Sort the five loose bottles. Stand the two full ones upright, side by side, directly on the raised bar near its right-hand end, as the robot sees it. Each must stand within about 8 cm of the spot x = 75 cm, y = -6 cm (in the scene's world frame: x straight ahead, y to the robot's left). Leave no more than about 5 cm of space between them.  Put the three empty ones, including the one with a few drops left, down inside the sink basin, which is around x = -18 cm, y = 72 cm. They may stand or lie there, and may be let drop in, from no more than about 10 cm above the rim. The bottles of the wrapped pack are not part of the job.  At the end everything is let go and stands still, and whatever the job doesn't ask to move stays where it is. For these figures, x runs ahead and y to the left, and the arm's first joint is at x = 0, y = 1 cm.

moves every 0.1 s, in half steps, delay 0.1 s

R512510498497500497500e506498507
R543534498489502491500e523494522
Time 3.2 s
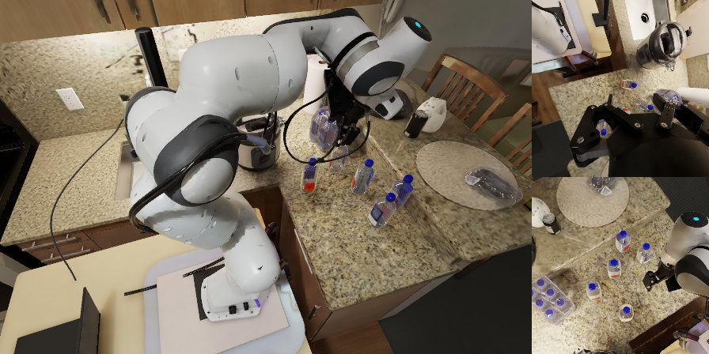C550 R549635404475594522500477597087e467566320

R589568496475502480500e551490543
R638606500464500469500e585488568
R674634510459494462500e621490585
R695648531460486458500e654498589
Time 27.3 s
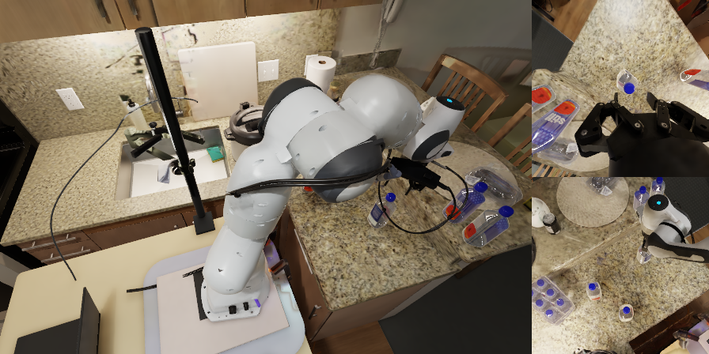C550 R611685389500600501418500558066e519571328

hold
hold
hold
hold
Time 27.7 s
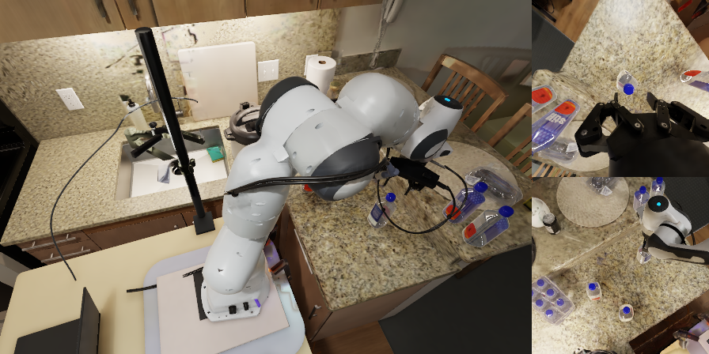C550 R611684389501600500418500558066e518571328

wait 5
R502520501
R502538501
R502560501
R500576500
R498572501
R497562503
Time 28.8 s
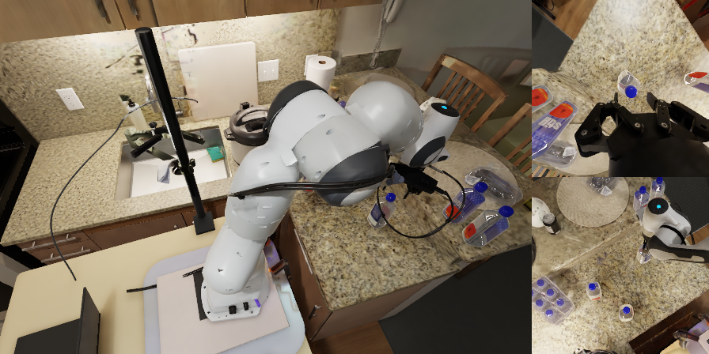C550 R611691388501600501417500556066e522573327

R497540505501504502473
R497522505498504501473
R497510505498504501476
R499506504498504499485
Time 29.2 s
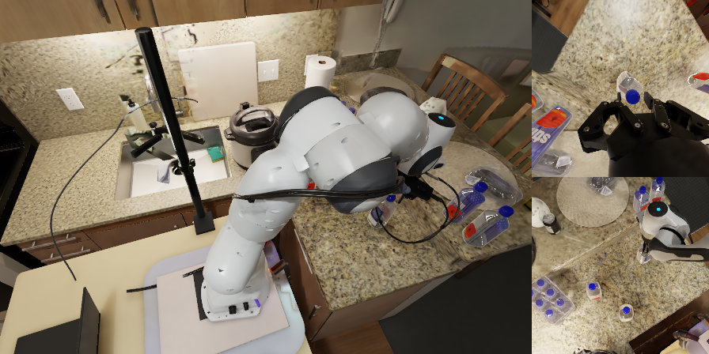C550 R611696388500600502417499556049e525575326

R499504502498504499494
R501504502
hold
hold
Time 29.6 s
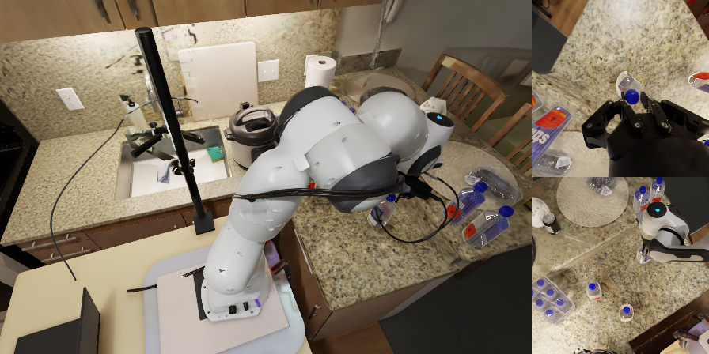C550 R611697389500600501418500557038e526575326

hold
hold
hold
hold
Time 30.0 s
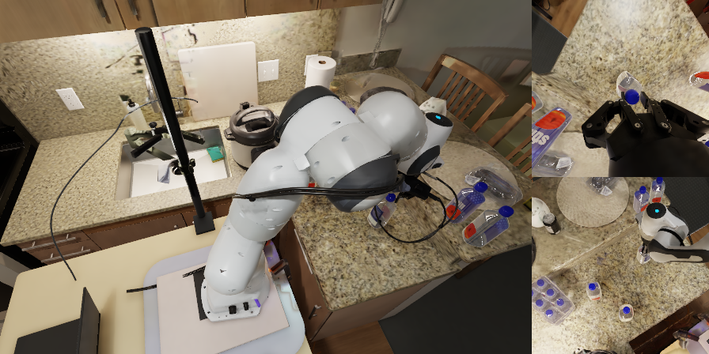C550 R611697389500600501418500557038e526575326

R500498500500500500462
R500498500500500500462
R500498500500500500465
R500498500500500500469
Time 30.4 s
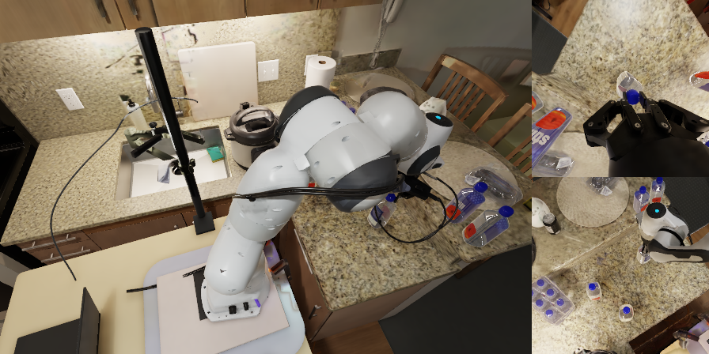C550 R611697389500600501418500557032e526575326

R500498500500500500469
R500498500500500500469
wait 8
R498478501
R496458501
R483418505
R467386508497500503490
R432360518489498505490
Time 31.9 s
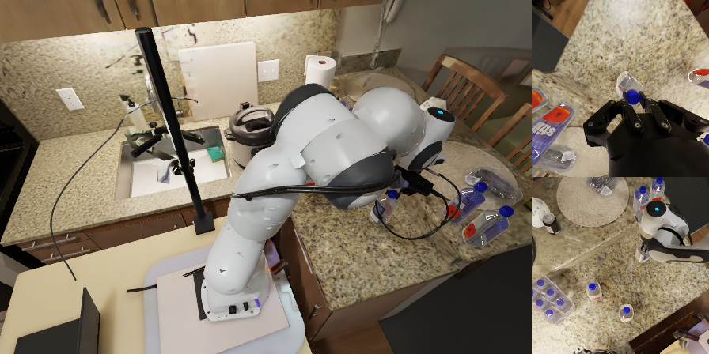C550 R611692390501600501419500559032e522573328

R404348527483494505490
R368364540479494506490
R345386547475492507490
R327418550473492506490
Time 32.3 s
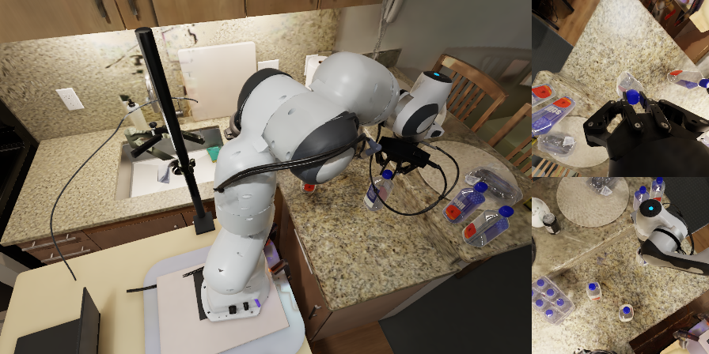C550 R599671397499600494419502558032e507568334

R321442552471494507490
R317466553471498507490
R317484553471498507490
R319496552471498509490
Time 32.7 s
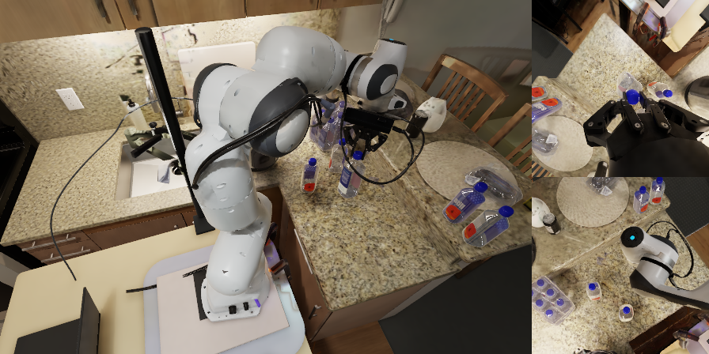C550 R573661407497598480416508553032e490566341

R322504553472498511490
R322506555474498512490
R324502561475498514490
R325498565478498517490
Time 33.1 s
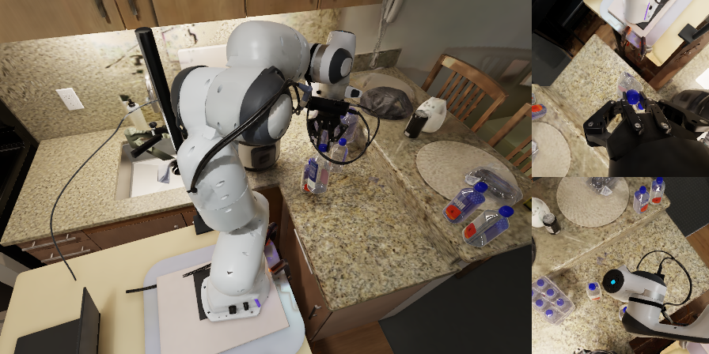C550 R545662416496594465414515550032e485566344

R329498570479496521490
R330498572481496527490e698538520
R328502575483498532490
R324506574482498539490
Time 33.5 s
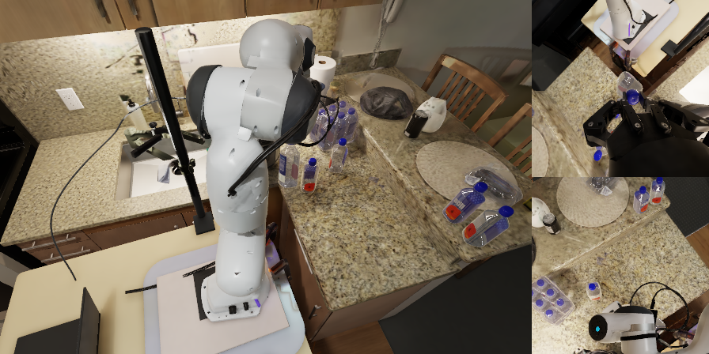C550 R518661425495589455412518545032e495568345

R323510570481498541490
R323512566481498541490
R323512564481498541490
R320510562484500544490
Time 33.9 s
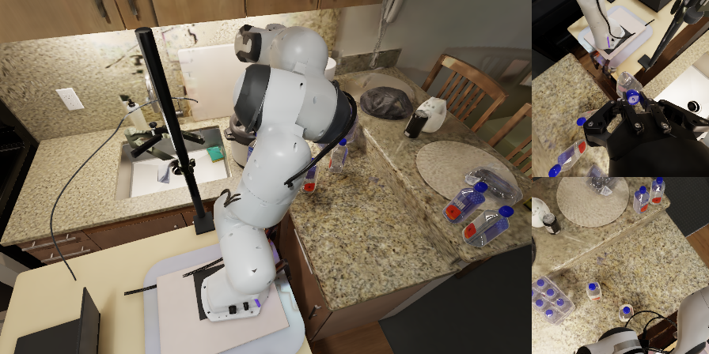C550 R491663434483584449409507542032e512576355

R317508559485500548490
R318506561486498552490
R319506565491496553490
R321510572494494558490
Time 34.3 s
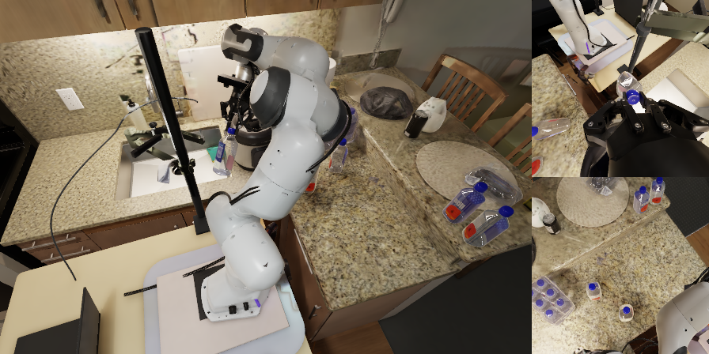C550 R464665442470578445408492538032e517586369

R322512576497492559490
R334512579499486565490
R343514581500482569490
R351524580501476573490
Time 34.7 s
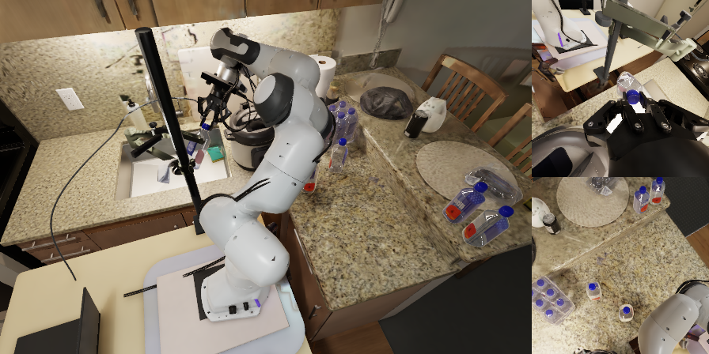C550 R439667451456569443410469532032e516599382

R357536580503474574490
R359564574510474568490
R363588564515474562490
R369616552525476549490
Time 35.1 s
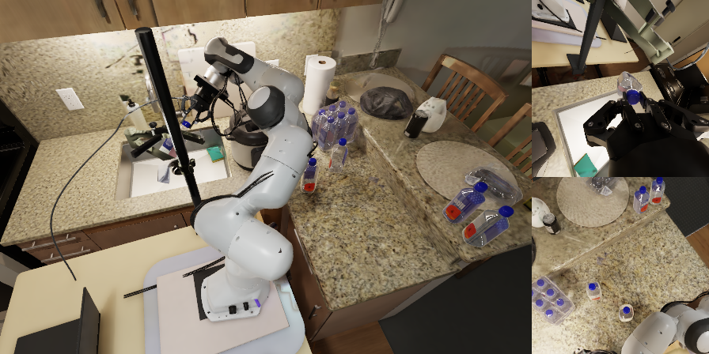C550 R417672460444556439421442519032e508617396

R374634546533482540490
R382644538542488529490
R392648530547492524490
R410636521546496515490
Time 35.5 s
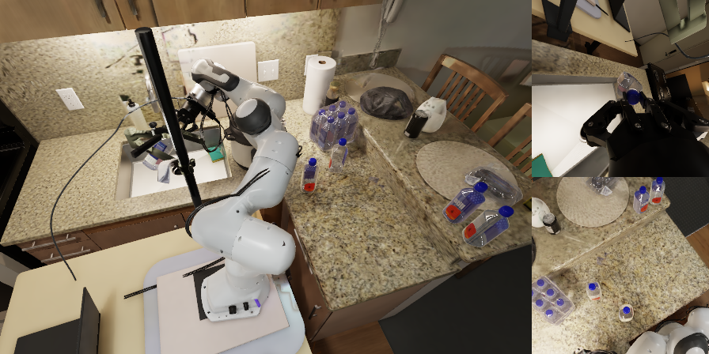C550 R397692465440556443431427501032e498631402

R426624510545498510490
R446602500537498506490
R459584496532500503490
R475562493524500503490
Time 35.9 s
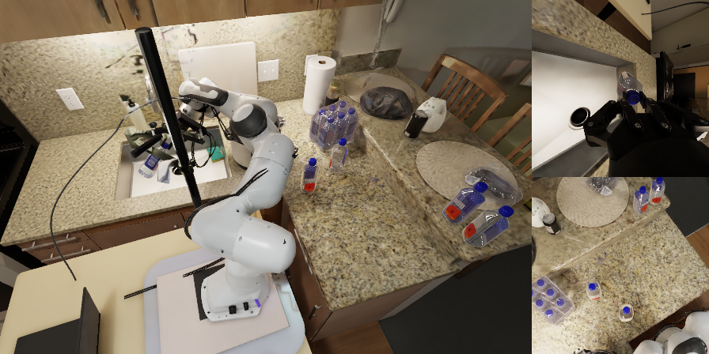C550 R385709468437564456434426486032e495636404

R483546493519498501490
R493530492511498503490
R500518494507498502490
R505512494505498503490
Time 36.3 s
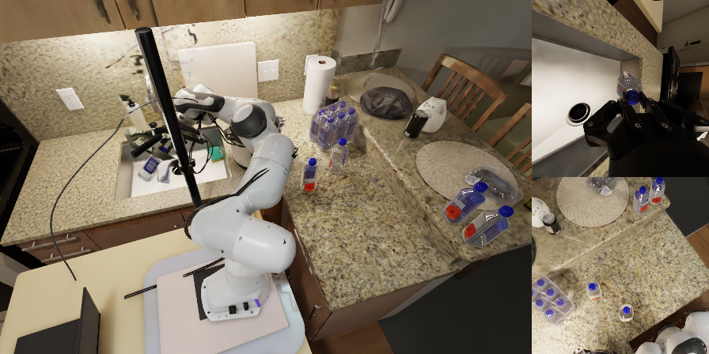C550 R382715468437567461434427481032e495636404

R507510494
R506510492
R506510492
R506510492
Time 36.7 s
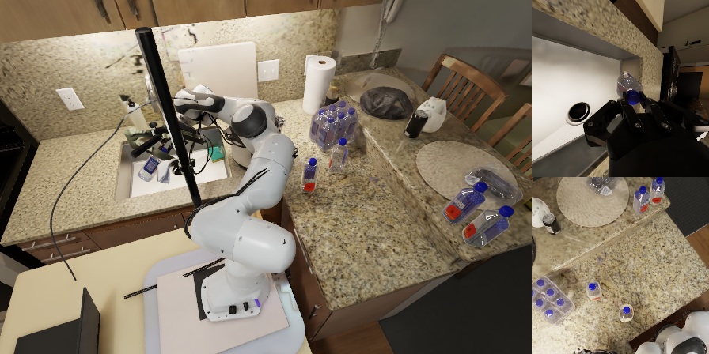C550 R382716468437567462434427481032e496636404

R505506494
hold
hold
hold
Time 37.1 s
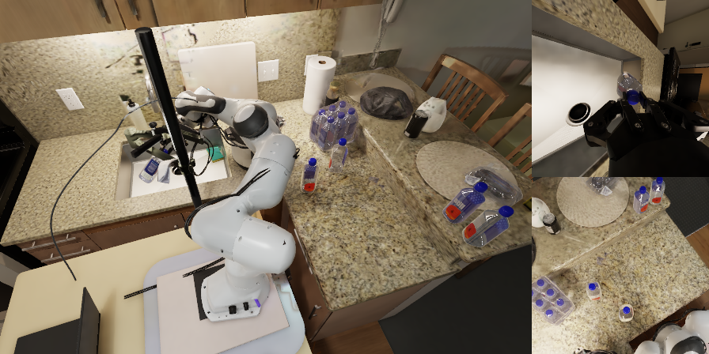C550 R382717467437567462435427479032e497636403

R498496501
R498496501
hold
hold
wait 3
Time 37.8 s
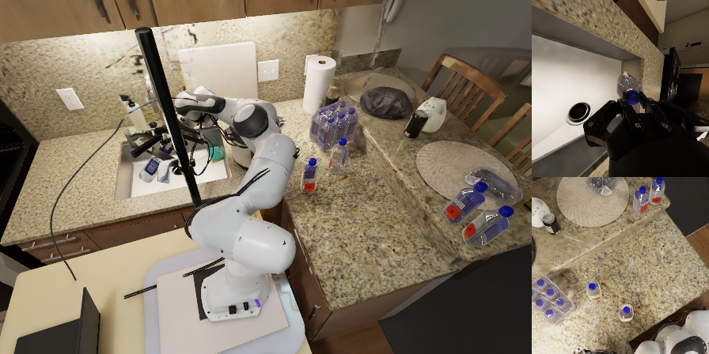C550 R382717467437568462435427479032e497636403

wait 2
R500500500499500498534
R500498500499500498534
R512482498492498500534
R522468496485494500525
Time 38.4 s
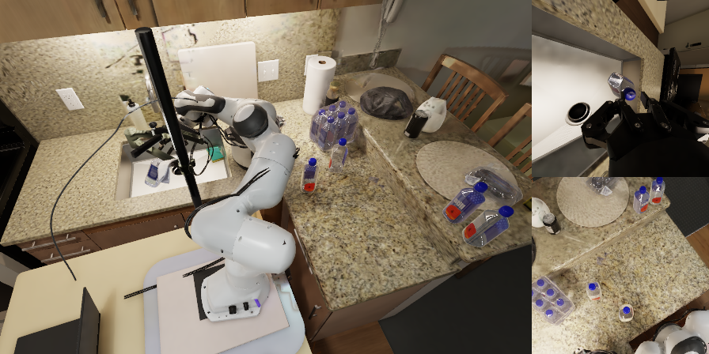C550 R382716467437568462435427479044e497636403

R545436489472490498517
R564410489463486496508
R581380486455488495500
R592364485451490490500
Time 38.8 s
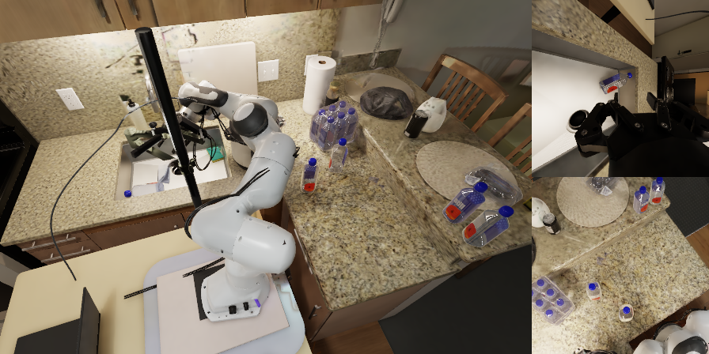C550 R388708464440563450435425484066e497634403

R601360482449494484500
R606362479450498480500
R615370474455504474500
R622378470459510468500
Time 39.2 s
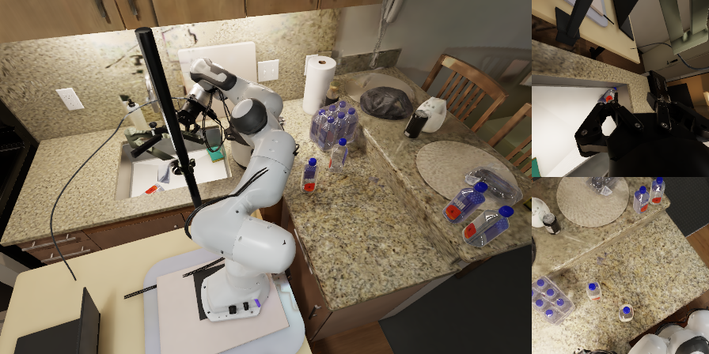C550 R403687460446553435430428499066e497629402

R635396464470518461500
R646410458475524453500
R649438447484530446500
R648462435490532440500
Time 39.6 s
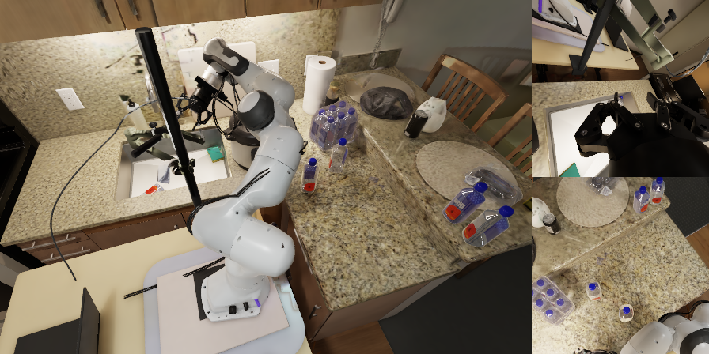C550 R420670458449553432419443516066e504619398

R653482427494532439500
R655494426498534438500
R664500428501530441500
R671504430504528443500
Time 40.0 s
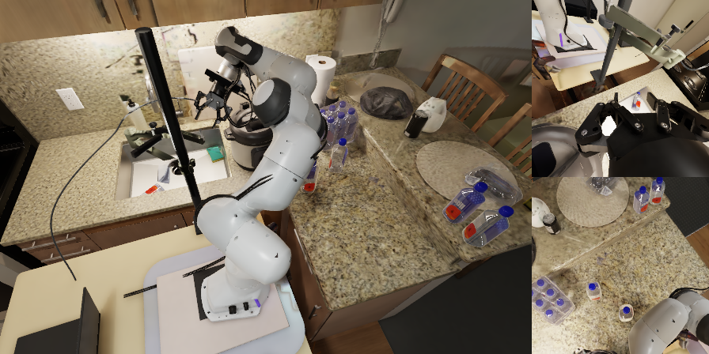C550 R443665451455564437411467530066e515602385

R678506432507522446500
R684508437509518447500
R685508440512514450500
R686508444515512454500
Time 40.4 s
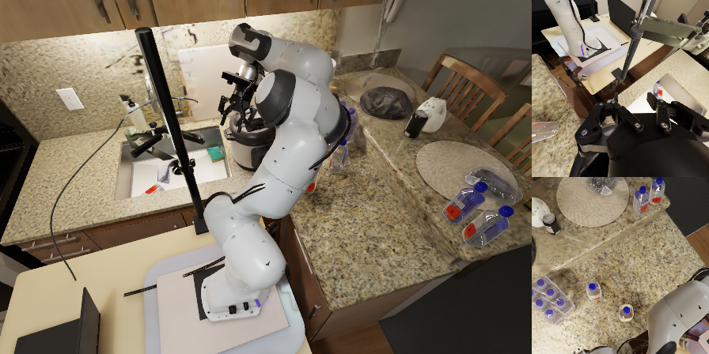C550 R469664443464574443410488542066e519588369

R688510450520508456500
R688514452523506458500
R688518458530506460500
R687520461532506461500
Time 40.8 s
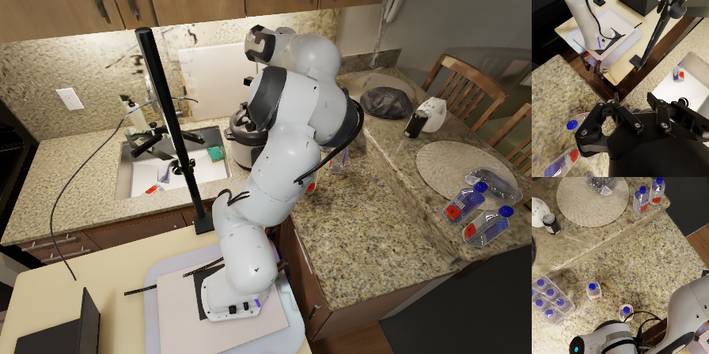C550 R496665438475584453413502550066e515577355

R684526466540504461500
R679530469543504462500e280444455
R671544472548502465500
R671556472549502460500
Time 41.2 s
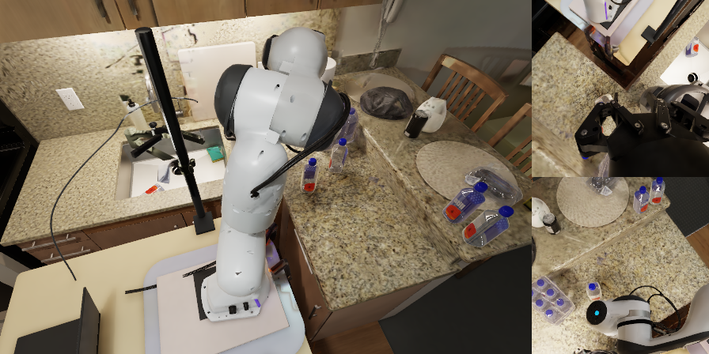C550 R521668436482595475418499557066e502569344

R648568472540500461500
R618574475531498466500e432500504
R570570481518494478500e490500501
R531568493512492490500
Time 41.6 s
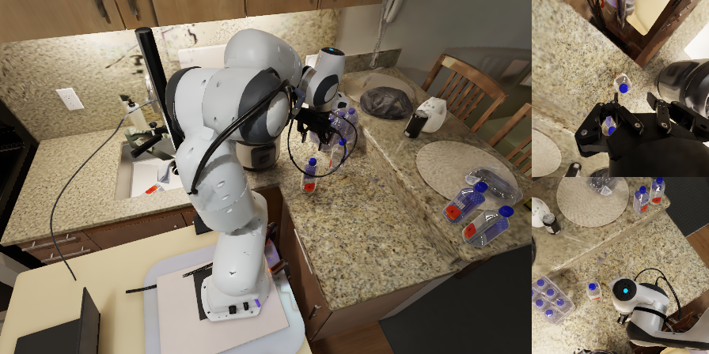C550 R544677433498600497420500561066e482566343

R503548503506490498500
R491530511502488501500
R488518514501488504500
R488512516499488504500
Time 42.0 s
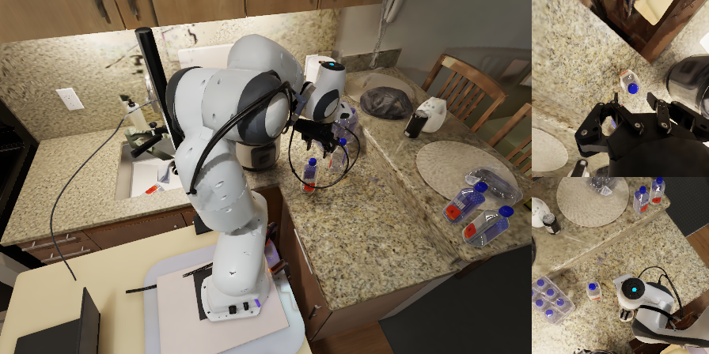C550 R548683431502600501421501562066e482566343

R486510515499488504500
R486510515499488504500
R486508517501490504500
R492504515501494504500
